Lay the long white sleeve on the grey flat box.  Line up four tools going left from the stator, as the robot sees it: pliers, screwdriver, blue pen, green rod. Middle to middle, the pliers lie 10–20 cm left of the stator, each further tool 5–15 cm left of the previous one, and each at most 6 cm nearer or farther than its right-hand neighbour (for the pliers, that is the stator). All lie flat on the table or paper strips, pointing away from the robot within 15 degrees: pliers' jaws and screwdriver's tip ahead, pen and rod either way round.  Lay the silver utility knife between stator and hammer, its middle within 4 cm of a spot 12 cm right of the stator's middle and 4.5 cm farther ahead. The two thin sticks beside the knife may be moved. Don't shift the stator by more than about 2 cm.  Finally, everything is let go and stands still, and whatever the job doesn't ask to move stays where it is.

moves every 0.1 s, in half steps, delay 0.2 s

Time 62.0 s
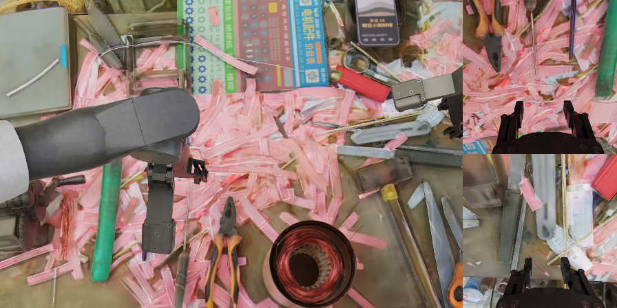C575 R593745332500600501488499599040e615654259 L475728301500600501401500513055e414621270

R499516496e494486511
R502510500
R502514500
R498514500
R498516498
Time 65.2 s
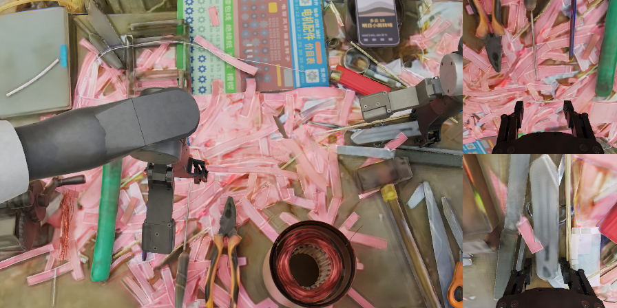C575 R582756331501600500487500599039e609653266 L475728301500600501401500513055e414621270

R498504500500500500472e497492504
R498502500500500500472e499492504
R498480498500500500472
R499460496
R497426493
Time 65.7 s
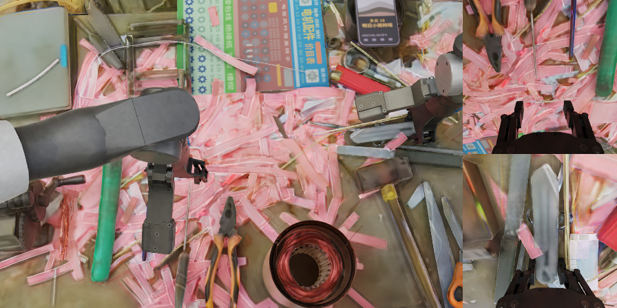C575 R580755330500600500487500599029e609651266 L475728301500600501401500513055e414621270

R493406491
R494436497
R495476503
hold
hold
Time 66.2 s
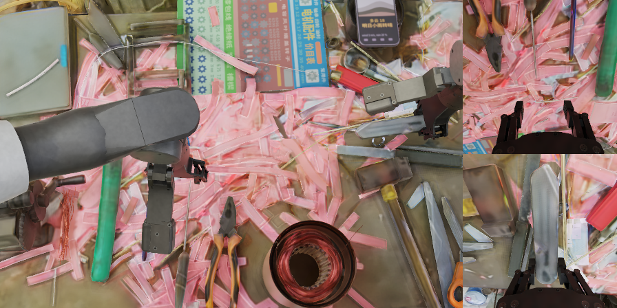C575 R580741329500600500487500599029e615645263 L475728301500600501401500513055e414621270

hold
R495500481500510500490
R490502464500520500490
R483504444500528500490
R479506434500534500490
R476506427500536502490
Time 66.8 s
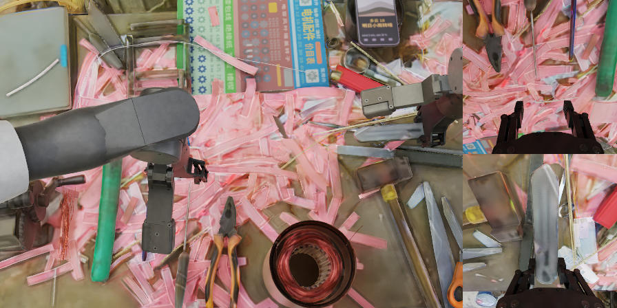C575 R579741324501600500498500600029e617645260 L475728301500600501401500513055e414621270

R476506427500536502490
R478506427500536500490
R478506427500536500490
R478504427500536502490
R477504429500536502490
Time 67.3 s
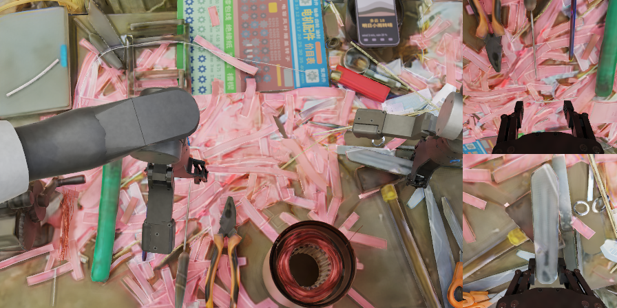C575 R574742306501600501532499595029e623647252 L475728301500600501401500513055e414621270

R477506429500536502490
R486504425501542496490e513450494
R491506409499548496490e516476476
R489506397499552496490e518492466
R485506392497554495490e518498463
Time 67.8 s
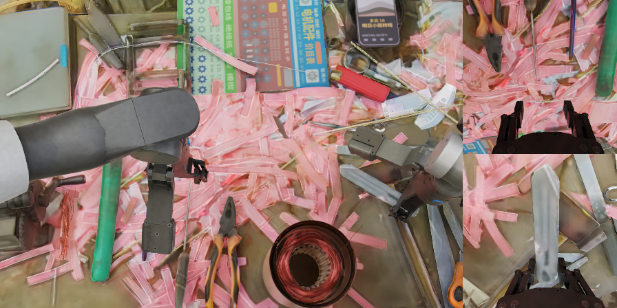C575 R569743292499600501556500583029e626646247 L475728301500600501401500513055e414621270

R484508388495556495490e516500464
R487516392495550495490e513504472
R490522413494538497490
R490522440496524499490
R495512471500512500490
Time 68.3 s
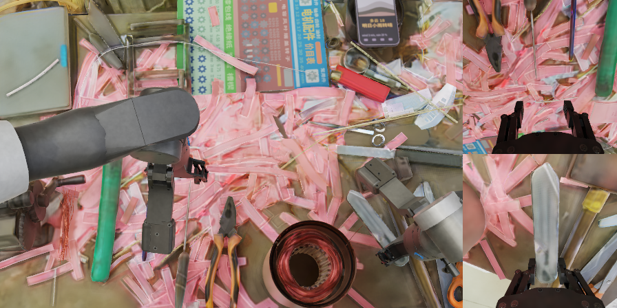C575 R565746272501600501584499554029e629645241 L475728301500600501401500513055e414621270

R499518484
R501524494500502500490
R499526492
R499522494498502500490
R499518496
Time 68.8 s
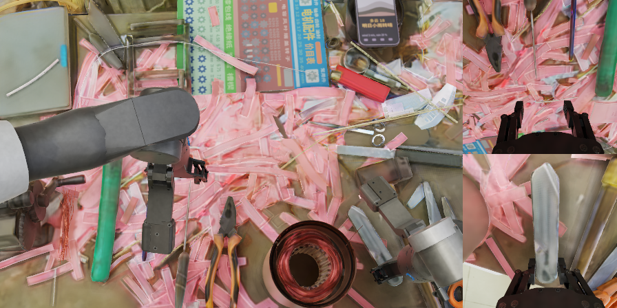C575 R564750267501600501588499547029e629647240 L475728301500600501401500513055e414621270

R499516496
R499516496500502500490
R501516496
R501514496
R501508496498502500514
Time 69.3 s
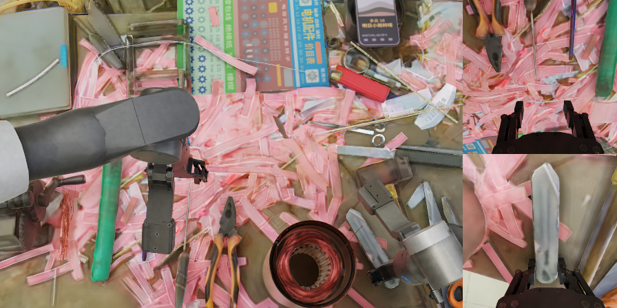C575 R563754266501600501589499546029e629649241 L475728301500600501401500513055e414621270

R498504498498502500514
R500502500500500500512
hold
hold
hold
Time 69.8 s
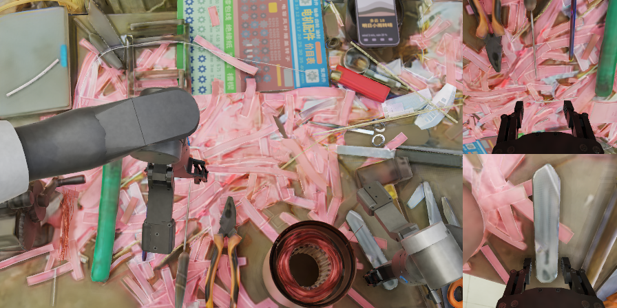C575 R563756266501600500589499546041e628649241 L475728301500600501401500513055e414621270

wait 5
R500474500
R500450500
R503422519506496503500
R509408532510492504500
R519414556517486507500
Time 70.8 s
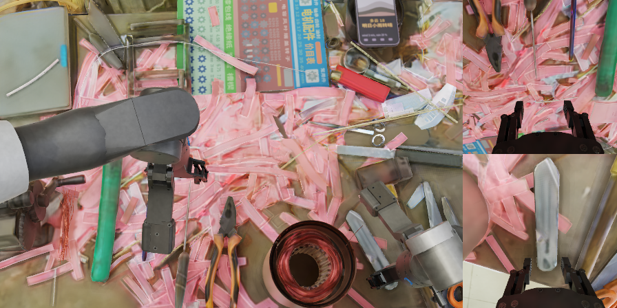C575 R564750264500600499589500546041e630647238 L475728301500600501401500513055e414621270

R526424573522480512500
R529438568518482511500
R525446559515484509500
R514468535510492504500
R508488515
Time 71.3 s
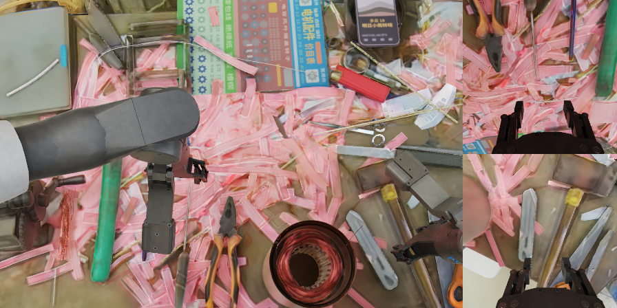C575 R569732277491599511581501559041e634638227 L475728301500600501401500513055e414621270

R499498504
R499498504
R499498504
hold
hold
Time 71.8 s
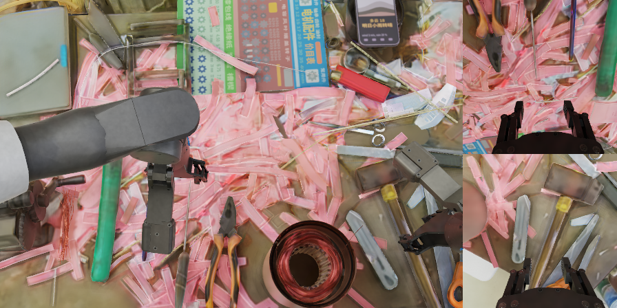C575 R570729280490599513580500560041e635637224 L475728301500600501401500513055e414621270

hold
hold
hold
hold
hold
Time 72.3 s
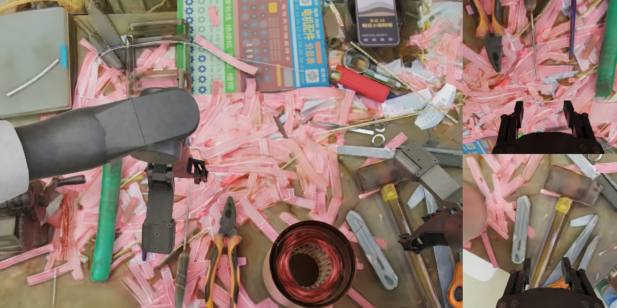C575 R570729280490599514580500560041e635637224 L475728301500600501401500513055e414621270

hold
hold
hold
hold
hold
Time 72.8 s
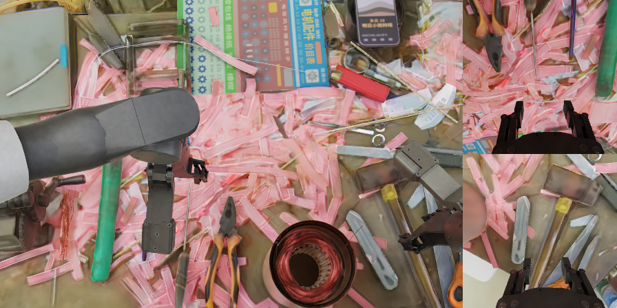C575 R570729280490599514580499560041e635637224 L475728301500600501401500513055e414621270

done
